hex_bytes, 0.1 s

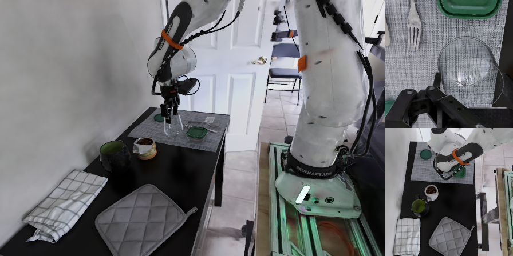R -110 444 802, 0 100 0, -33 0 -94, 73. Camera 541, -2 53 85, 100 4 0

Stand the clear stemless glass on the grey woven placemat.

7FD7EE8088008008008A1
